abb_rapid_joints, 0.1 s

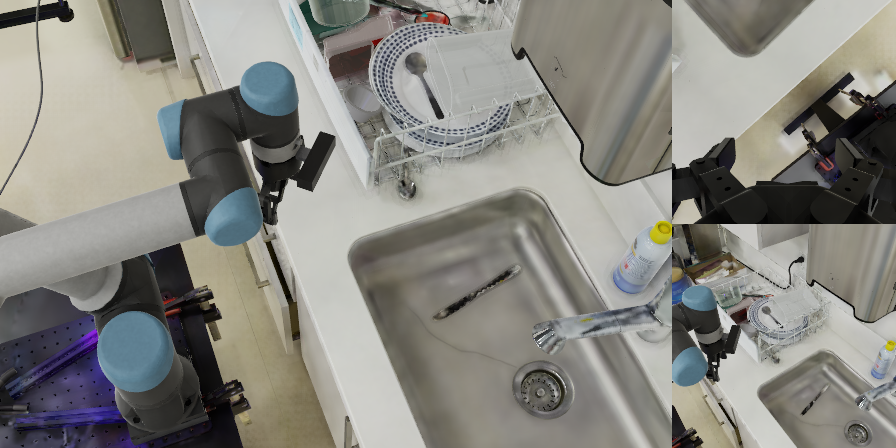R joints -181 -117 115 -88 -90 41, 301 130 248, 1 0 -100, -67 -74 -1, 85. Camera 132 -587 1419, 17 47 -86, 94 -34 0
MoveAbsJ [-181.0,-117.1,115.1,-88.3,-89.8,41.3], vmax, fine, tool0;
g_MoveTo 85.0;

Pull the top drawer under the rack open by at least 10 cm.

MoveAbsJ [-178.0,-116.5,116.1,-89.5,-89.8,44.2], vmax, fine, tool0;
